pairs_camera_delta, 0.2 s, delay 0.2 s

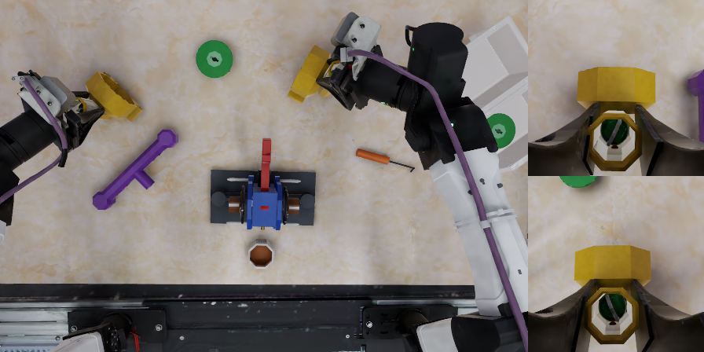R 106 -175 648, -76 -43 49, 50 -87 0, 35. L -299 -124 659, 57 -65 50, 71 70 9, 35. Camera 783, 3 11 -99

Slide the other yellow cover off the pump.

R: position x=-5 y=-25 z=+6 rotation rx=+4.8 ry=+0.1 rz=+2.9 grip=-35 | L: rotation rx=+0.1 ry=+0.1 rz=+0.0 grip=-35
